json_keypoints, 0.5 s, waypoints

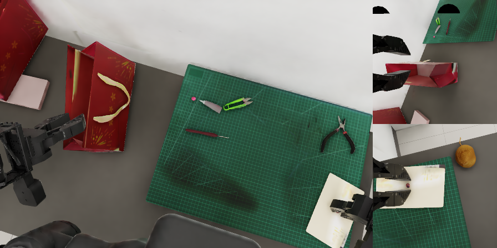R 260 -393 26, 0 1 -100, 21 98 1, 23. L 253 348 236, 63 -17 -76, -15 93 -33, 40. Camera 154 35 1016, 21 7 -98, 30 -95 0
{"right": {"points": [260.2, -394.0, 146.2, 255.4, -413.8, 26.0, 264.2, -371.9, 26.4]}, "left": {"points": [177.0, 368.3, 326.6, 248.4, 375.8, 225.9, 257.5, 320.3, 245.9]}}

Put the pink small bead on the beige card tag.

{"right": {"points": [267.8, -374.9, 172.6, 262.7, -394.8, 52.3, 272.9, -351.5, 52.9]}, "left": {"points": [177.1, 368.2, 326.6, 248.3, 376.1, 225.7, 257.5, 319.9, 245.8]}}
